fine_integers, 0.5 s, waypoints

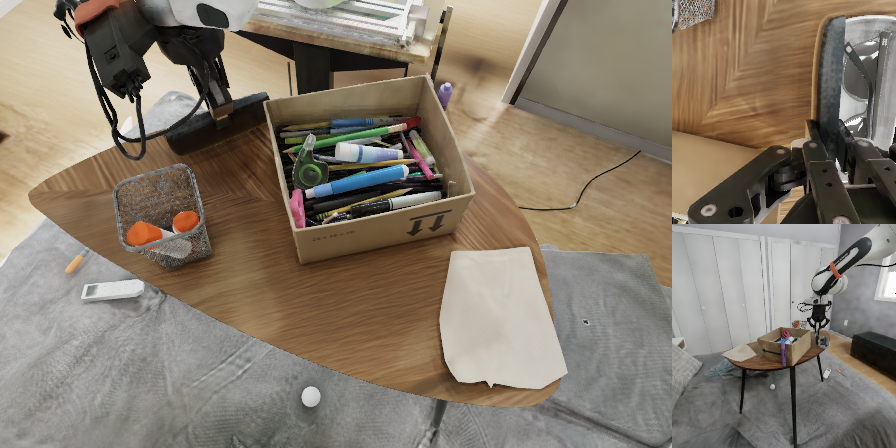R 599 47 76, 5 3 -100, -71 -70 -6, 15. Camera 941 319 552, -42 -12 -90, -28 96 0
59910,4735,7574,-28503,11970,-523,1508

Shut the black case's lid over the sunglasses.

57117,3117,7697,-24893,10241,-2492,5
